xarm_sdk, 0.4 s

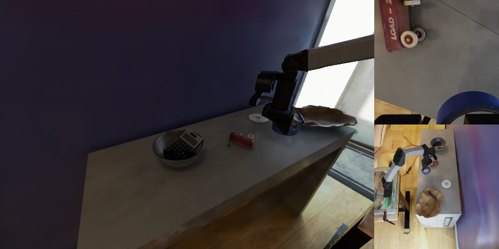R 365 198 100, 2 -4 -100, 40 -91 4, 10. Camera 129 759 431, 75 -41 -51, -50 -87 -3
arm.set_servo_cartesian([365.0, 197.7, 100.2, 177.4, 0.0, 23.7])
arm.set_gripper_position(114)

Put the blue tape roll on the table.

arm.set_servo_cartesian([357.5, 247.7, 34.2, 179.7, 0.3, 27.3])
arm.set_gripper_position(0)
